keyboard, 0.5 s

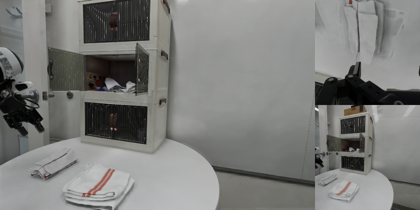R -487 205 606, 34 90 28, -93 27 25, 87. Camera 351, 0 11 99, 100 -4 0

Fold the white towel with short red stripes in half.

> f1
